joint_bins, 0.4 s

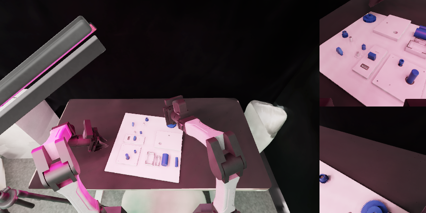R joints 20 111 76 0 0 0, 492 -74 90, 77 27 -58, 33 -94 0, 54. L joints 28 111 76 -65 61 101, 347 286 76, 33 -82 -48, -93 -37 0, 28. Camera -89 2 882, 65 -1 -76, -3 -100 -1

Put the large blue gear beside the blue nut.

128 130 127 130 129 128 188 128 128 128 128 128 128 98
